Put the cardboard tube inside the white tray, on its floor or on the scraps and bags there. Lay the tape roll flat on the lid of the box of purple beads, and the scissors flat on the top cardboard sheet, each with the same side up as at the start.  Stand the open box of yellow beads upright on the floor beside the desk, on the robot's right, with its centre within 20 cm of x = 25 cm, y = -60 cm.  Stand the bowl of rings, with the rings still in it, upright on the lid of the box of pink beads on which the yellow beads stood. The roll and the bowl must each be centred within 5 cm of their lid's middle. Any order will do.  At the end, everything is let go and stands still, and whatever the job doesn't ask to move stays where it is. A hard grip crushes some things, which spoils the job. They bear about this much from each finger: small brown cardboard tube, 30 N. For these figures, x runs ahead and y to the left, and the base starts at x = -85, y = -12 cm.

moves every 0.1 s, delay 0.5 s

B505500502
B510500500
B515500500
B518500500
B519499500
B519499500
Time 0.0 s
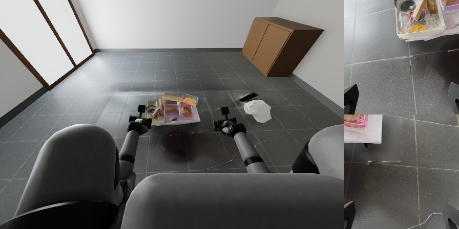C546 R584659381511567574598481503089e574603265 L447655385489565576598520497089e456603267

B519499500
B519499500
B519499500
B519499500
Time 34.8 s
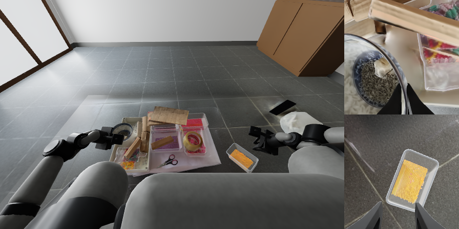C546 R607644328477593528547485587033e623528261 L432638334535587535485542411004e423584228

L512469505
L516458506
L531456512
L541460515
L553474519
L558488521500501500496
L559496522
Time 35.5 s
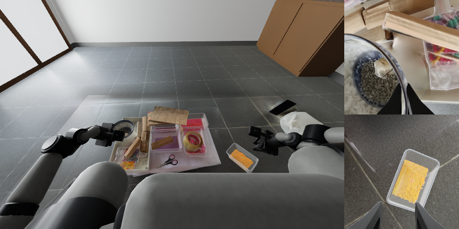C546 R607644328477593528547485587033e623528261 L436629334535587534484542411004e423584228

L556494525
L556493527502500502496
L555491528503501502496
L555488533504500501496
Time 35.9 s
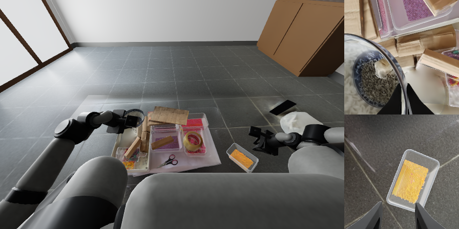C546 R607644327477593528547485587033e623528261 L455617340537587534485541410004e421582234

L557489533504499500496
L559491530503499499496
L561492527e538508546
L562493527e541503546
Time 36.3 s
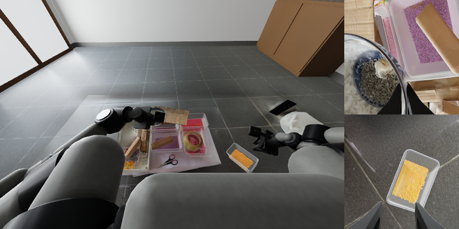C546 R607644327476593528547485587033e623528261 L481618346537588530482539410004e418576252

L561492529
L562493529
L564496525501500499496
L552518518
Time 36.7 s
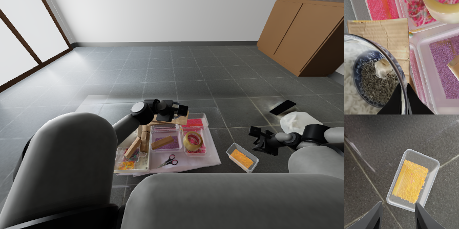C546 R607644327476593528547485587033e623528261 L505618356536588531481540410004e431582270

L538538514
L517551507
L506553499
L502536499
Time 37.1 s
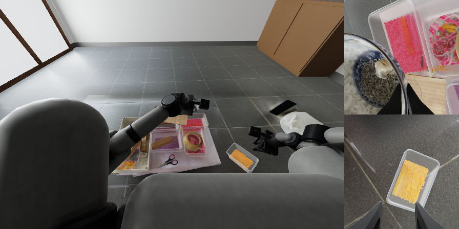C546 R607644327476593528547485587033e623528261 L530617366536587532481541411004e449584285

L502521501
L502511503
L501511503
L500508501
